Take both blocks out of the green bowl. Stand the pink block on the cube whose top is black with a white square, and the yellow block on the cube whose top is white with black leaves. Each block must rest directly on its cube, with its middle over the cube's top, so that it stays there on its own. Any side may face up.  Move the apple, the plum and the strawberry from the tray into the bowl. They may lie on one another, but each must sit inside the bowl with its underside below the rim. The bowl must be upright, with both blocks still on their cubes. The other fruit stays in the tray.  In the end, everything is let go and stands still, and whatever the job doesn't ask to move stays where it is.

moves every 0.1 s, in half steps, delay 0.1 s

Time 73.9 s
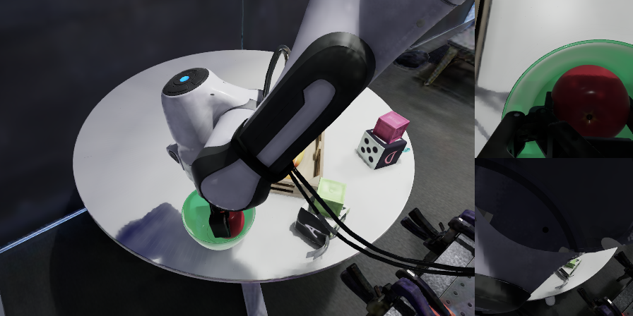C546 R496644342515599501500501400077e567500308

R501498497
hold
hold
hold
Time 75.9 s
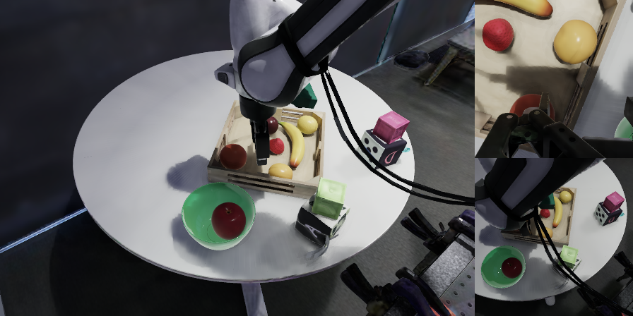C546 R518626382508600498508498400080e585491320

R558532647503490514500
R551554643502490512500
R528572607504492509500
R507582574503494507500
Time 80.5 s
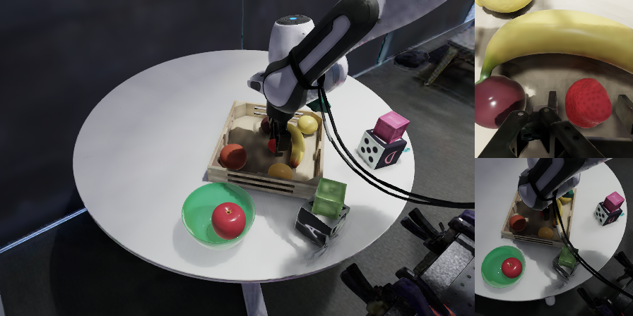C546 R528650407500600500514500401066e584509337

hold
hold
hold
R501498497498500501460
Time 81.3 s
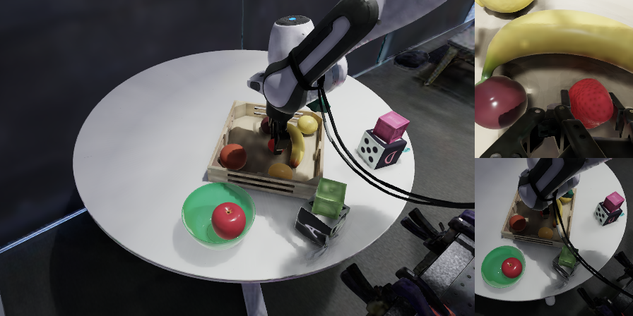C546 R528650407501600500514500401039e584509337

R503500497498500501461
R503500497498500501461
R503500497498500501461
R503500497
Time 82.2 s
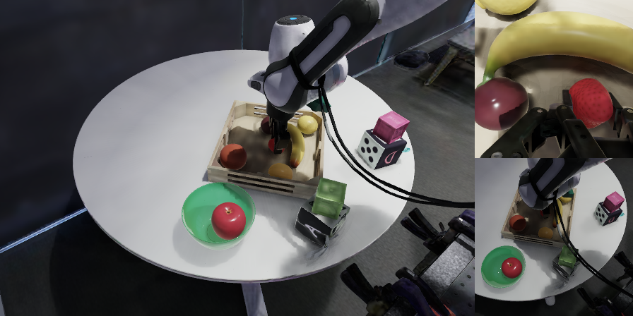C546 R528650407500600500513500401039e584508337

R465426449498498507490
R444404416498500511490
R425402377498500516490
R418408354496502519490
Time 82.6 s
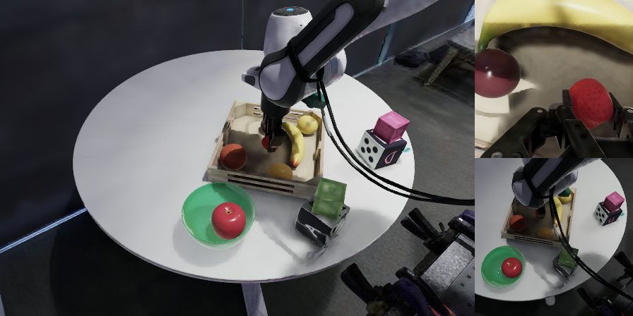C546 R522643402496600499515499401039e585504334

R415420346499504520490
R417430345500504522490
R419434349502504521490
R420436353502506521490
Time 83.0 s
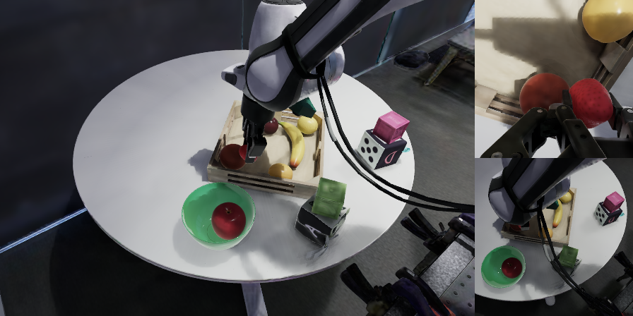C546 R504631376484599495516498401039e586494325

R419440355502506521490
R417442356500506522490
R418458360500506522490
R421474366501506519490
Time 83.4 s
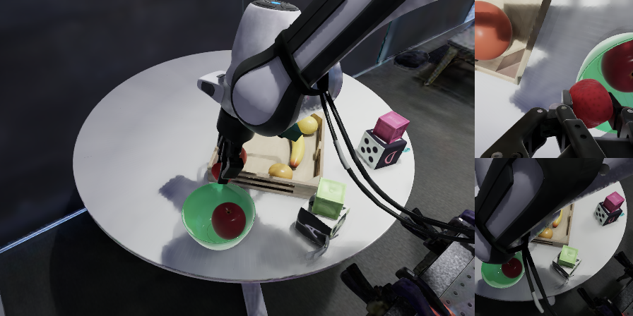C546 R491625357475597494516498401039e585489318

R444502404501506515490
R465524436502506512490
R484524476501506508490
R495520498501506504490
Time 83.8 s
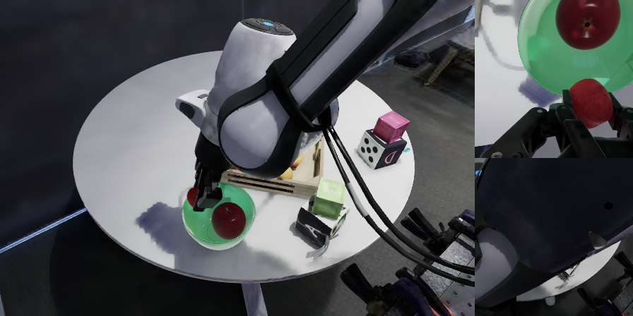C546 R481625339468594494516499401039e582489314

R497512508501506504490
R495504510501506504490
R495500510501506504490
R495500508
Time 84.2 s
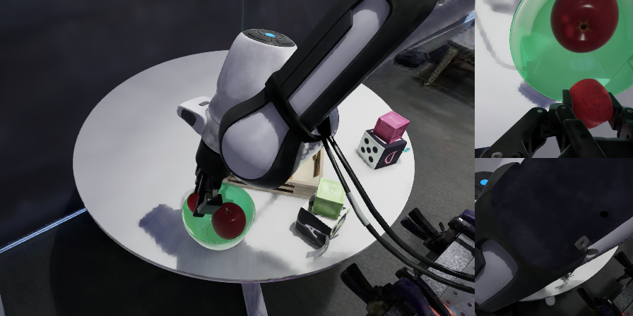C546 R481626340467594494515499401039e581490314

R496502506
R498502505
hold
hold
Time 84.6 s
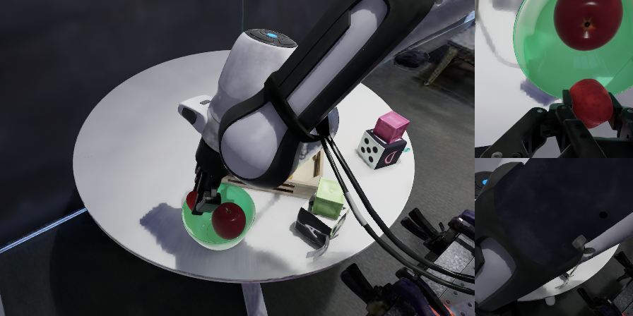C546 R481626340466594495514499401039e581490315

hold
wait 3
R499526496
R498552494
R498572494
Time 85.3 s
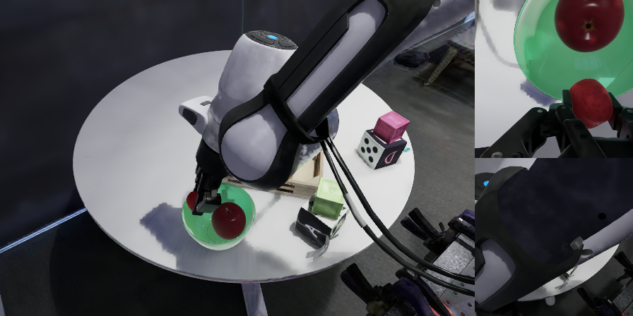C546 R481628340466594495513500401039e580491315

R497584497
R494572500
R491556504
R488532507
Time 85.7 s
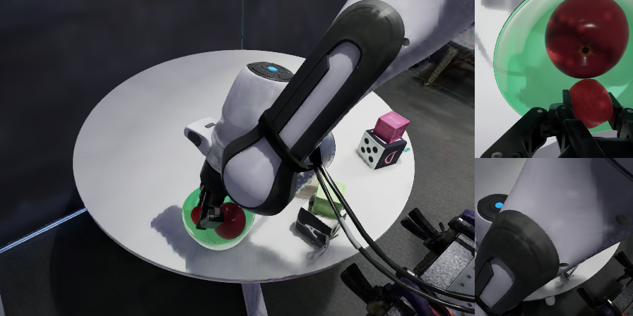C546 R482639339467594495512499401039e576496318

R488514507
R490504506
R491498505503494501490
R493498505503494501490
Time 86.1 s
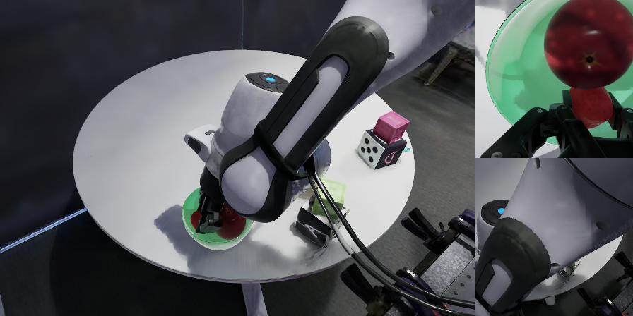C546 R481641339466594495511499401039e575499319

R495500504
R497502503
hold
hold
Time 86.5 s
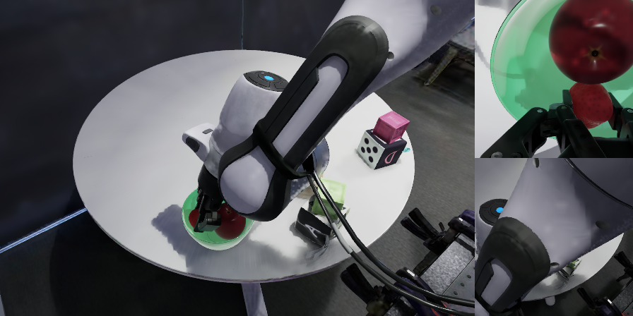C546 R481641340466594495513500401039e575499319

hold
hold
hold
hold
R502498499499500498515
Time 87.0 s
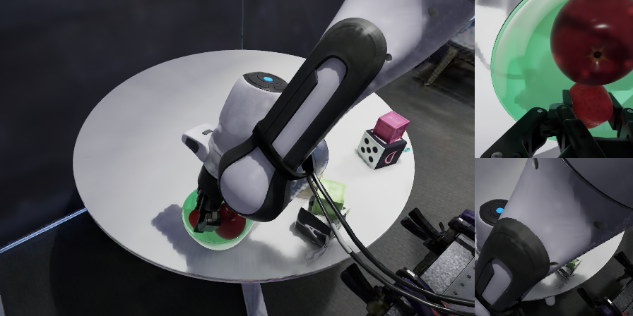C546 R480641340466594495514500401039e574499319

R502500499499500498515
R502500499497500499515
R504500499497500499509
R503500497
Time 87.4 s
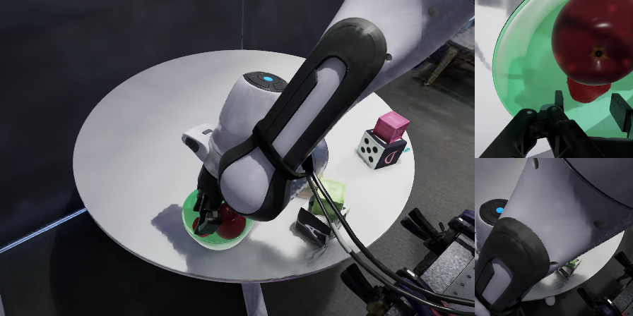C546 R481641340466594495514500401055e574499319

hold
hold
hold
hold
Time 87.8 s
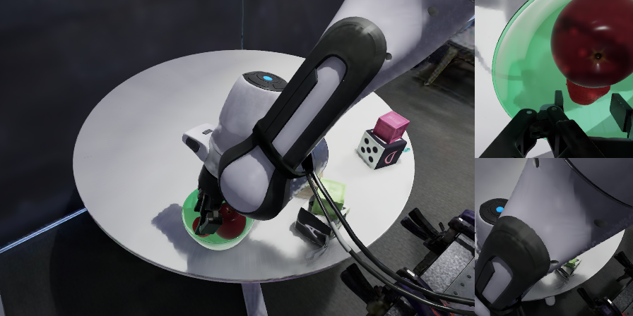C546 R481642340467594495514499401055e575499320

hold
hold
R499474498
R499452498503500501500
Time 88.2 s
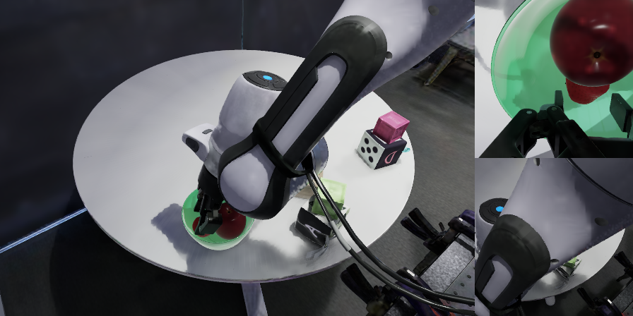C546 R481641340466594494514499401055e575498319

R514418525503494497500
R529390549505488492500
R557406594506482489500
R577430627509478486500
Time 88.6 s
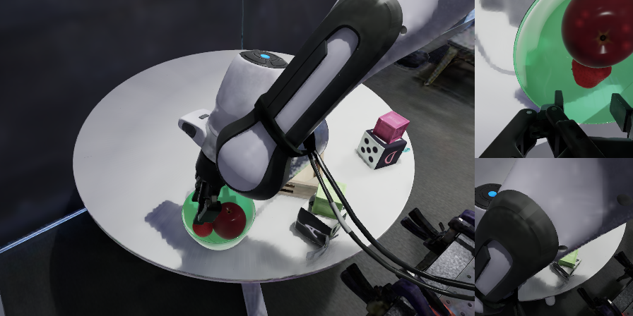C546 R482631346469595494518500402055e580494319

R588464646509476484500
R588488652509476484500
R584500652507476484500
R575504651507474484500
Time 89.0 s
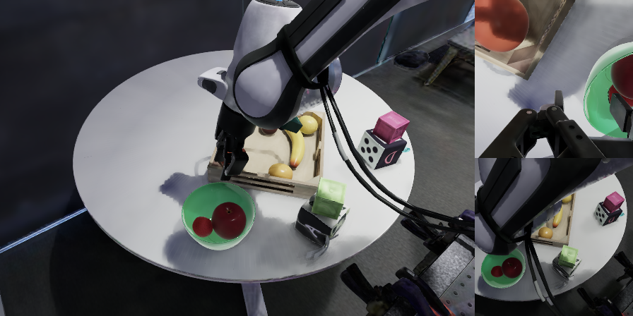C546 R497625369477597495530502405055e588491323

R569506651507474484500
R563508654507474484500
R559512655507474484500
R558514658507474484500
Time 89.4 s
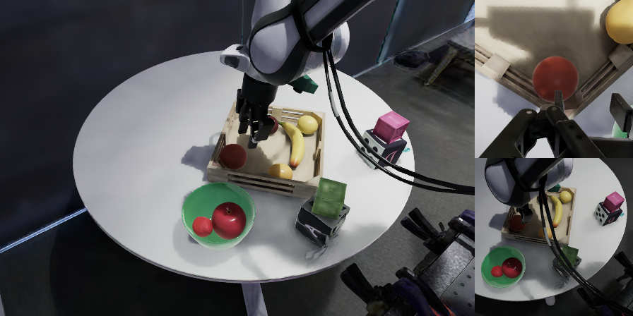C546 R510624392487599496542502409055e591495330

R558520658507474484500
R557528660506474487500
R551546650506474487500
R544562644506474487500
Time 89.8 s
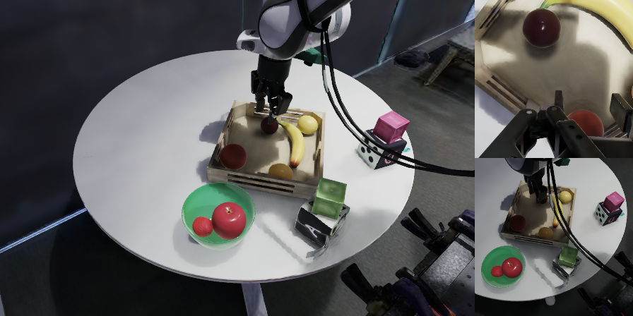C546 R521625412494600497552501415055e592501336

R522572603505480490500
R502576568503486492500
R486556535503490497500
R479532519504494499500
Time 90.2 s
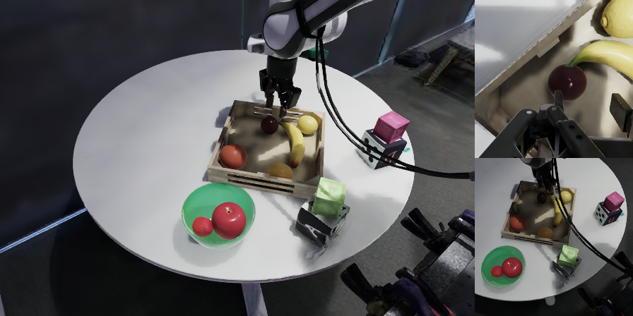C546 R529634427500600498559499420055e592512344

R479512512504496499500
R479500508
R481498505
R482500503
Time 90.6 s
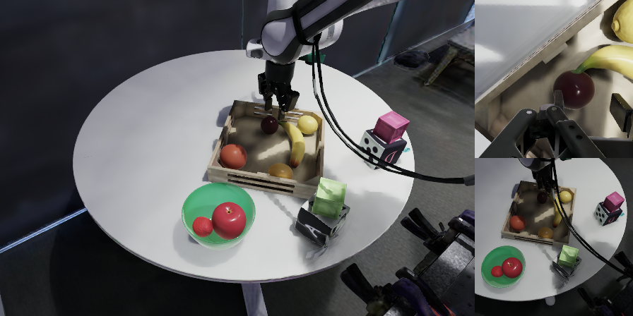C546 R528637429500600499560499420055e591515345

R487504501
R492506501
R498506501
R501504504
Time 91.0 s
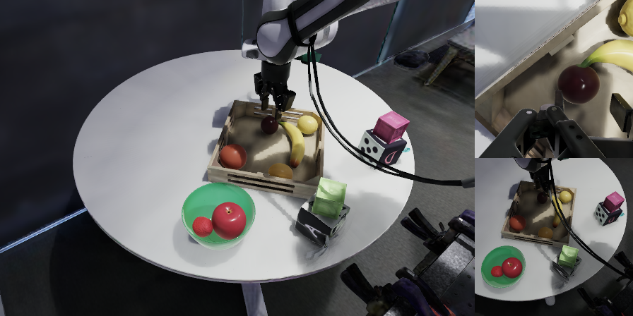C546 R526637428501600500562499421055e589516345

R503500503
hold
hold
hold
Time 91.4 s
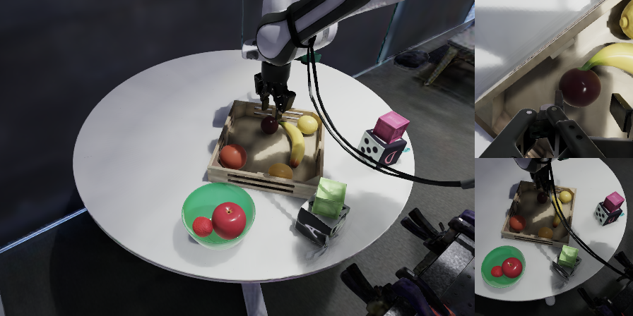C546 R526637429501600500562500421055e589517345

hold
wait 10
R499518498498500501513
R499538498498500501513
R500554500500500500510
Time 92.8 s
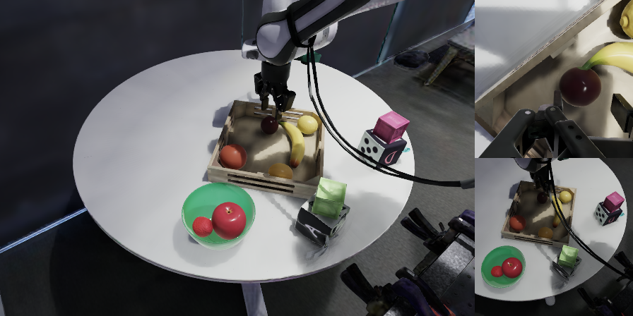C546 R526638429501600500561499421067e589517345

R498566501
R494562507
R492554514
R492536518
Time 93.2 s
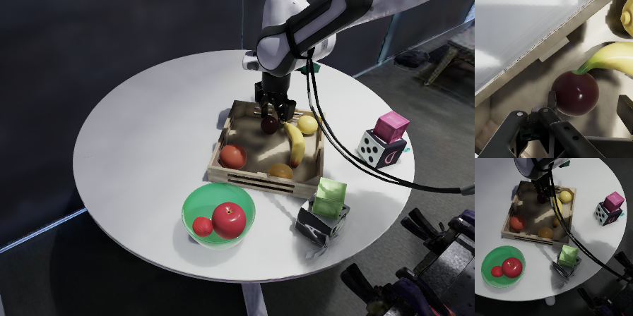C546 R527646427501600497561497421067e589520346

R493522520
R493512520
R492508518
R492508518
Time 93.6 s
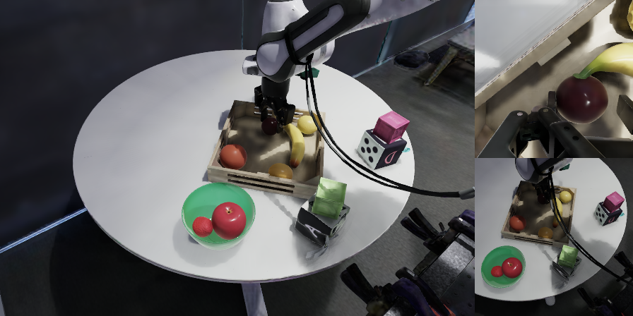C546 R527647427501600498561498421067e588522347

R494510517
R495510515
R497510510
R500506506
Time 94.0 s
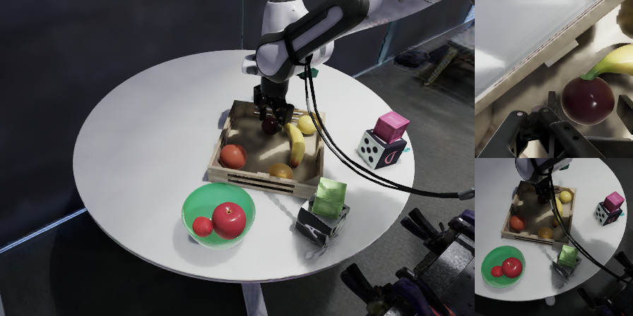C546 R526648428500600499561499421067e588523347

R501502504
hold
hold
hold
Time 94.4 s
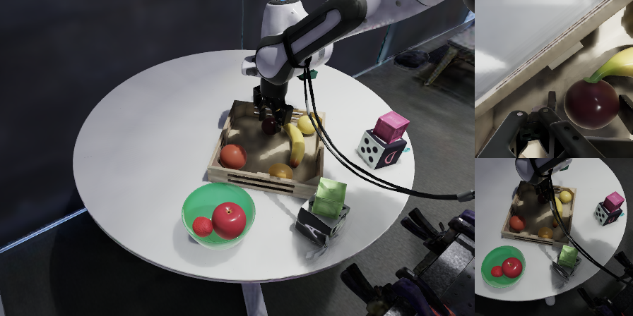C546 R525649429500600500561500421067e588524347

hold
hold
hold
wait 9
R501498497498500501460
